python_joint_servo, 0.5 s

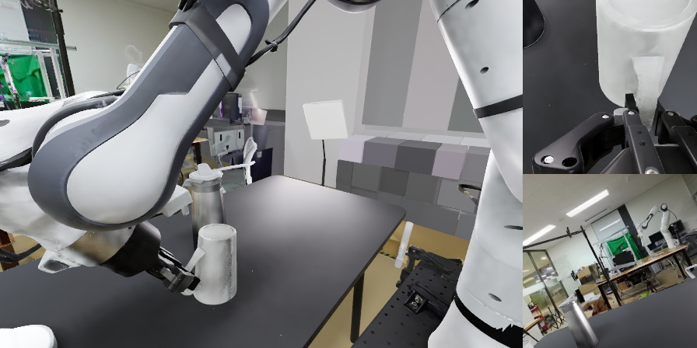R joints 11 28 41 -118 -43 103 -17, 379 278 122, 6 -61 -79, -100 -6 -3, 17. Camera 20 426 430, 71 -63 -30, -66 -75 0
arm.servo_j([0.193, 0.496, 0.708, -2.059, -0.754, 1.797, -0.291])
arm.gripper.move(0.017)

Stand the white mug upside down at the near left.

arm.servo_j([0.355, 0.677, 0.666, -1.870, -0.807, 1.637, -0.260])
arm.gripper.move(0.000)
